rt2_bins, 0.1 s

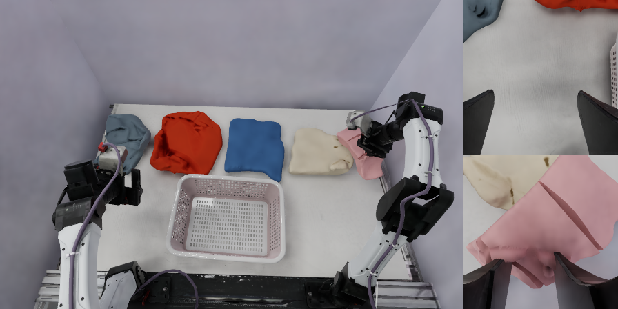R 428 -425 180, 34 26 -90, 91 -33 24, 43. L 249 342 193, 73 -8 -68, -10 -99 0, 88. Camera -89 23 926, 54 1 -84, 3 -100 1

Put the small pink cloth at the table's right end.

0 141 116 116 128 128 117 255 128 128 128 128 128 128 0
